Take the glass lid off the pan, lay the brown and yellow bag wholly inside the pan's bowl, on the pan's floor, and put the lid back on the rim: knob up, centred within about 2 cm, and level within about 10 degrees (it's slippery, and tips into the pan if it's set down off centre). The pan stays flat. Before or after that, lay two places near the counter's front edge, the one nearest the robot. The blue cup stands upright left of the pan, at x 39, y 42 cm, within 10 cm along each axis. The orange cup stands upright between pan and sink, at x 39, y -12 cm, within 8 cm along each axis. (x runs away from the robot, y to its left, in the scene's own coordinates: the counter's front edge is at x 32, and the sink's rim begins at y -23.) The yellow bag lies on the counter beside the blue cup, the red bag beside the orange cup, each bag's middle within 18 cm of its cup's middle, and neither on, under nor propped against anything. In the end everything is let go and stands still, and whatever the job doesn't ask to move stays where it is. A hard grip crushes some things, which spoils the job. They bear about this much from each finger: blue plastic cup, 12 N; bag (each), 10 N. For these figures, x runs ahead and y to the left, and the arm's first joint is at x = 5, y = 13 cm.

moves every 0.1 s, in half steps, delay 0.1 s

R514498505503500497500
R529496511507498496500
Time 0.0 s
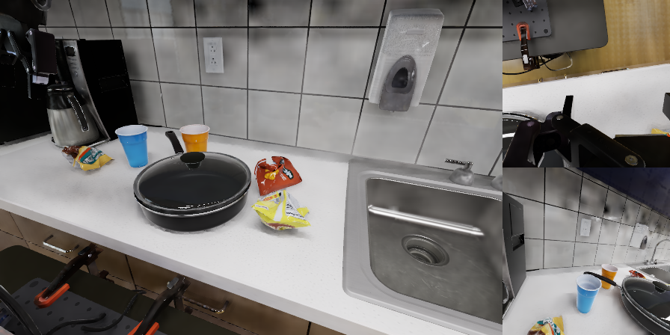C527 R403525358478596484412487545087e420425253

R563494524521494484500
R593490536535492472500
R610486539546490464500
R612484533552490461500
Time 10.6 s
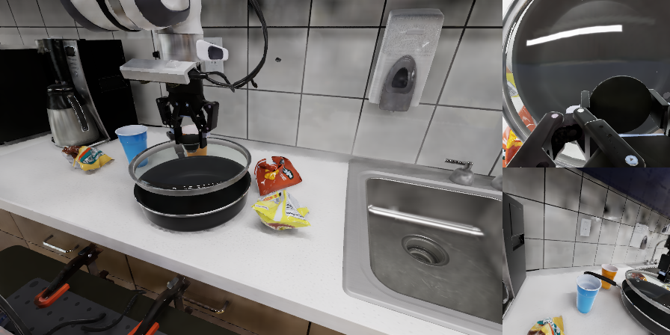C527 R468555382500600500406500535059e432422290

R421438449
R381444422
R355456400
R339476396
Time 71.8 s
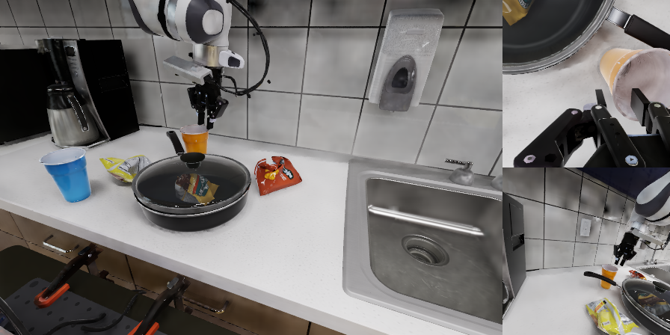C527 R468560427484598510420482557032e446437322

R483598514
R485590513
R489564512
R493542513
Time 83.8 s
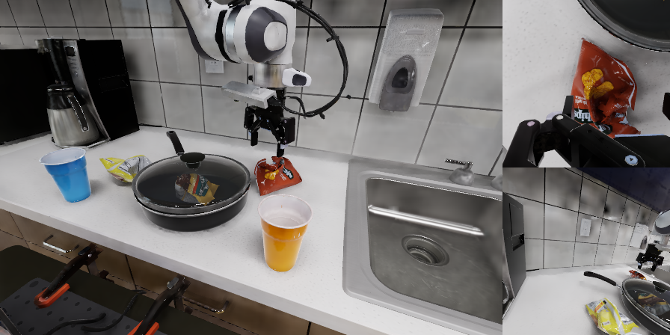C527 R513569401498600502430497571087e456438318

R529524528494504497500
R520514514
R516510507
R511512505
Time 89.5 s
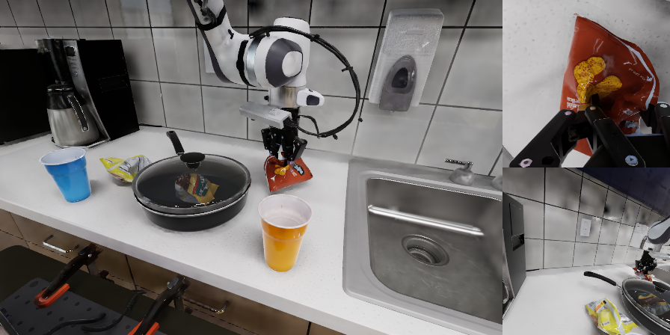C527 R523580402499600501432499573041e463447324

R496490496
R496498496
R498504496
R500506497
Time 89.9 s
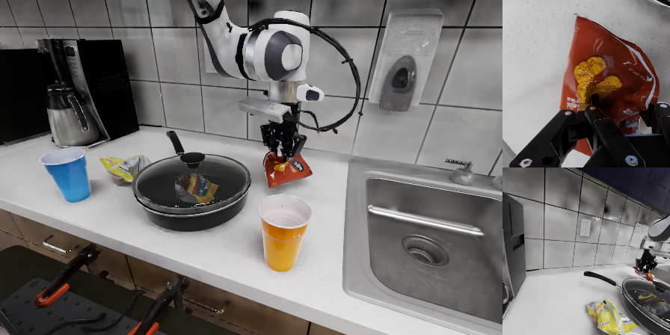C527 R522577402499600500432499573041e462446324

R501504499
hold
R503500503
R503500503
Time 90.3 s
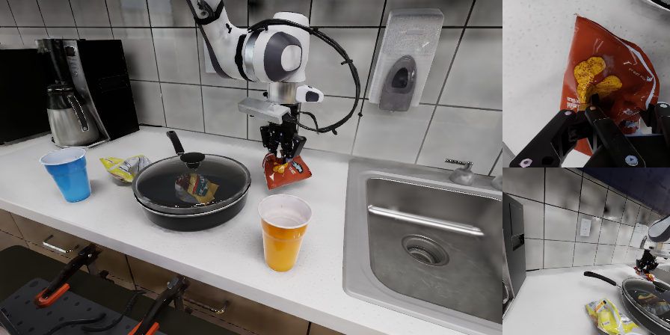C527 R522578401499600500432500573041e462445324

R502500504
R502500504
R502500504
R502500504
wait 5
R515500490500504500500
R528500480500506500500
R554498444500520500500
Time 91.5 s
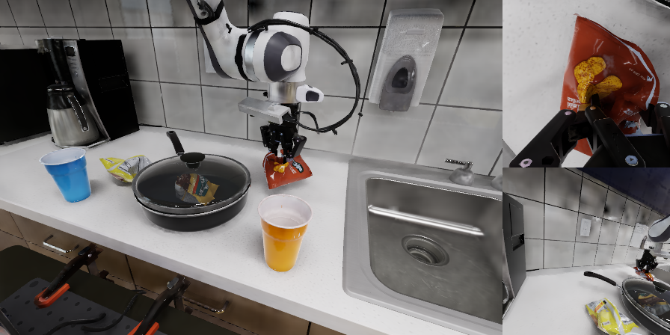C527 R522578401499600500432500573041e462445323

R576498415500530500500
R548498380500540500500
R510498357500546500500
R462502364500542500500
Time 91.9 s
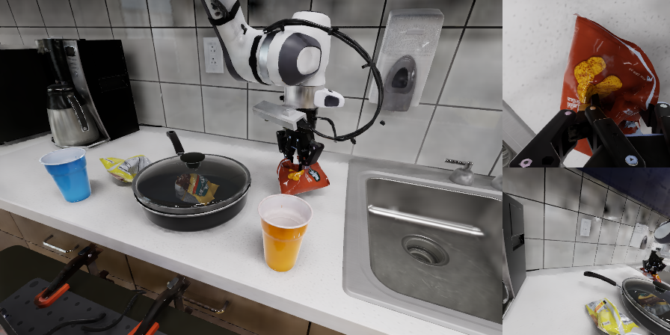C527 R532579389500600500442500581041e463444321

R428502378501536501500
R429512412501526501500
R444522440501516501500
R467526465500510500500
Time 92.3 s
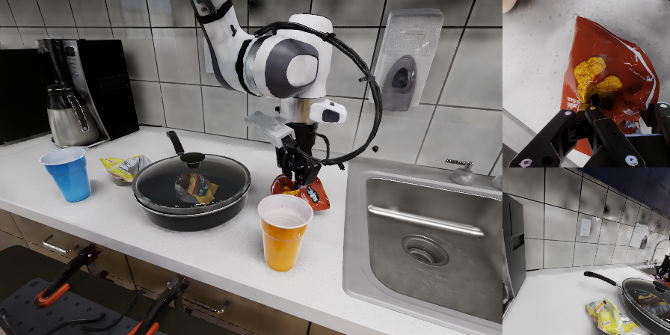C527 R526581373499600500455500589041e461438315

R484526485501508499500
R493520496501506499500
R499516501
R499514504
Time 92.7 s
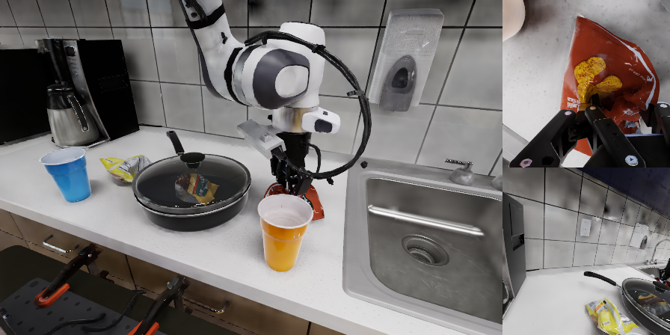C527 R523584370500600500456500590041e460438314

R499512504
R499510504499504501535
R499508504499504501535
R499508504499504501531
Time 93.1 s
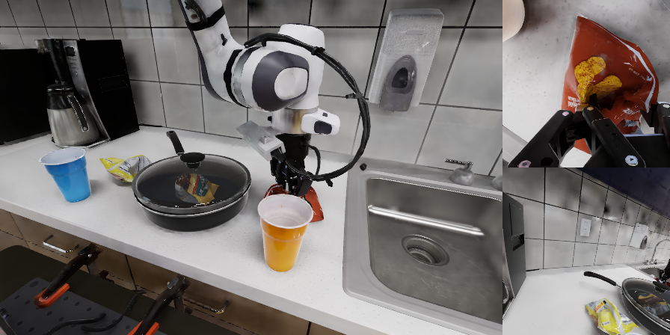C527 R523584370500600500456500590049e460438314

R499508504499504501522
R499508504500504500512
R500506506
R502504504
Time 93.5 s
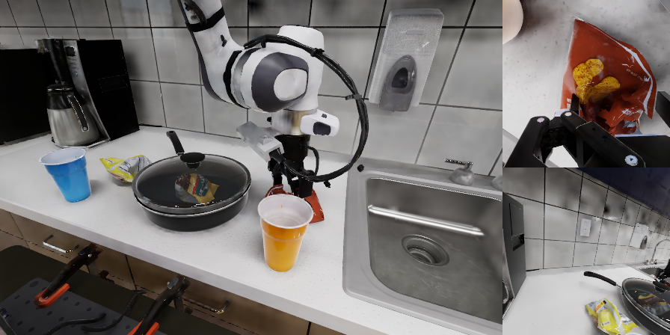C527 R523585370500600500458500591076e460438314

R504502504
R506500503
R504500501
hold
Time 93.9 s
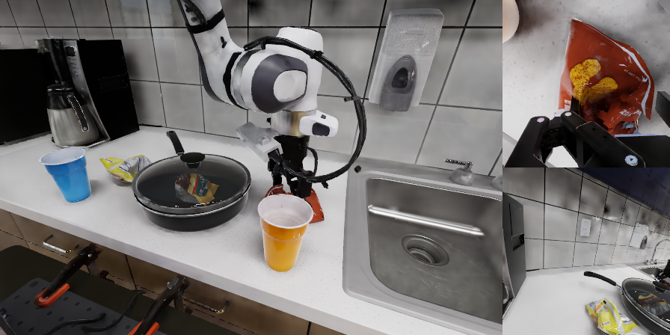C527 R523585370500600500458500591076e460438315

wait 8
R500486500
R501474499
R496438496
R490402490
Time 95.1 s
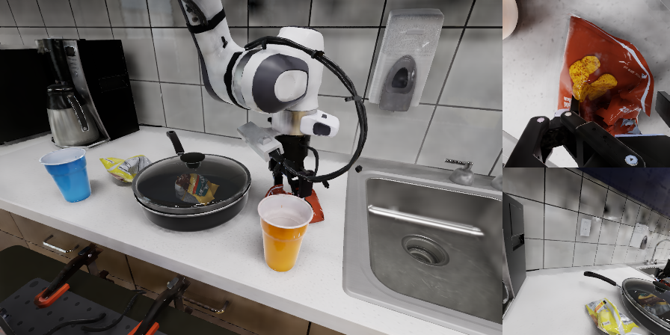C527 R523585371500600501458499591076e460438314

R468360475499482501511
R450330460497466503511
R424318438497440503508
R404318424499418501500
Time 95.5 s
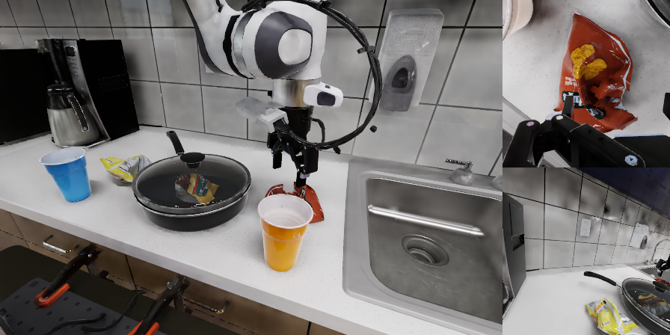C527 R522569371501600501451500587087e454431306

R388330415499406501500
R378340411499402501500
R384364416499416501500
R394384423500430500500
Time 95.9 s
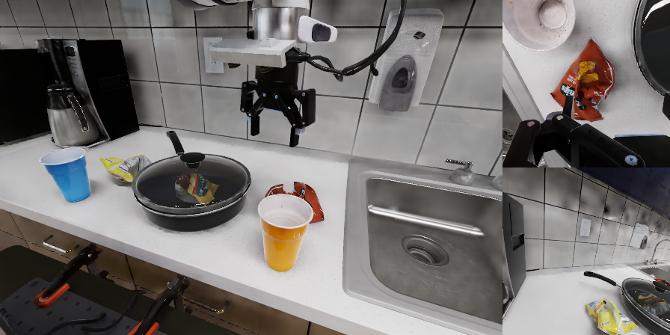C527 R511544362500600500419500559087e438422287

R414418440501452501500
R432446452501466501500
R454472467500480503500
R468490478499486501500
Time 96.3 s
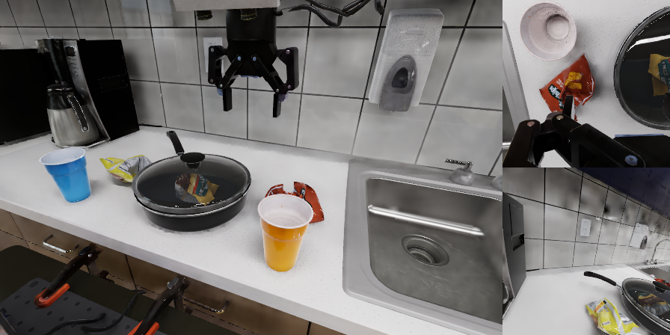C527 R501531355501600501408500540087e427421272

R477498486497490503500
R481502490497492503500
R483500492499492504500
R483500492499492504500
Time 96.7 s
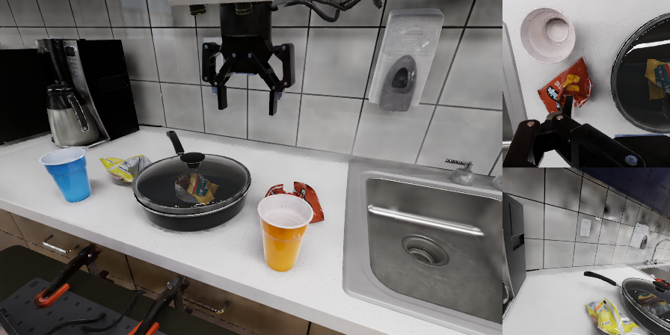C527 R500531354501600501407501538087e425421269

R487498493500494503500
R490496493
R494496494
R497496497
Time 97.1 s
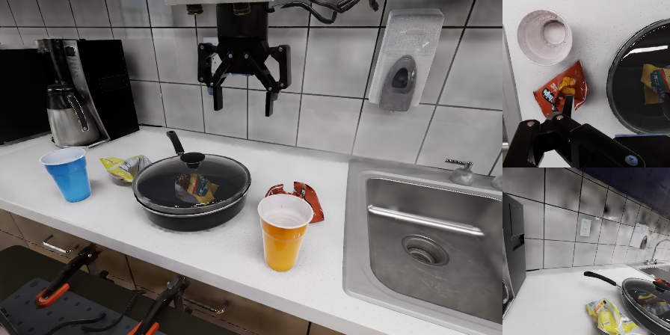C527 R498531354500600500406500535087e425421269

hold
hold
hold
hold
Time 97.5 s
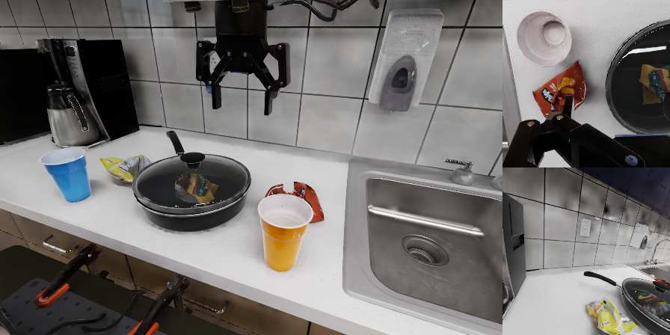C527 R498530353499600500406499535087e424421267

hold
hold
hold
hold
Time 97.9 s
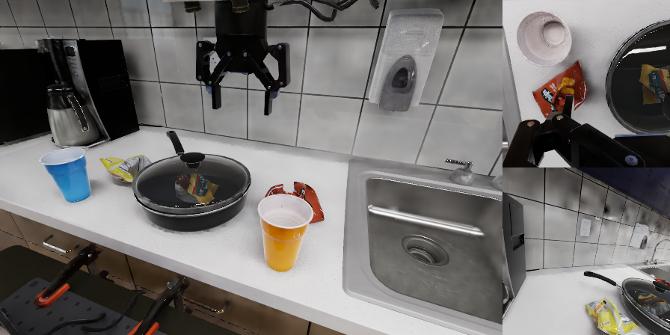C527 R498530353499600500406499535087e424421267

hold
hold
hold
hold
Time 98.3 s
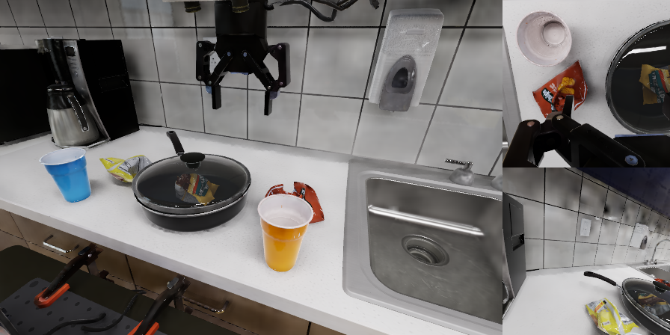C527 R498530353499600500406499535087e424421267

hold
hold
hold
hold
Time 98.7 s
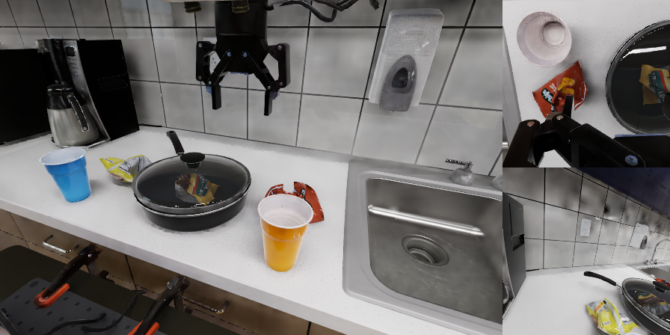C527 R498530353499600500406499535087e424421267

done
